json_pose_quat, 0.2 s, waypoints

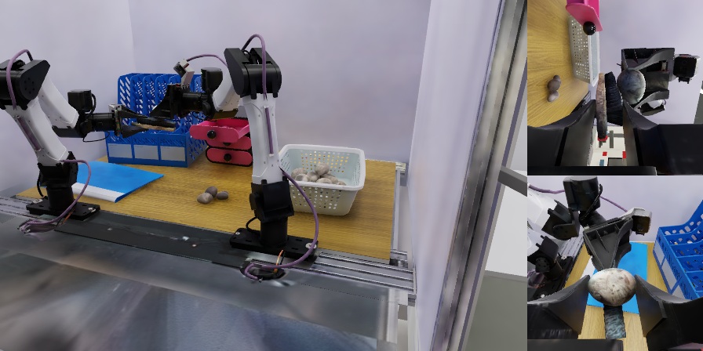R 261 141 247, -10 99 4, 99 10 -5, 57. L 250 189 207, 59 -81 -2, 2 -1 100, 33. Camera -763 -522 493, 89 28 -36, 31 -95 0
{"right": {"position": [0.261, 0.141, 0.247], "rotation": [0.547, -0.479, -0.503, -0.468], "gripper": 0.057}, "left": {"position": [0.250, 0.189, 0.207], "rotation": [0.667, 0.678, 0.223, 0.212], "gripper": 0.033}}

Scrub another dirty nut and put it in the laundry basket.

{"right": {"position": [0.249, 0.162, 0.233], "rotation": [0.559, -0.476, -0.520, -0.438], "gripper": 0.016}, "left": {"gripper": 0.000}}
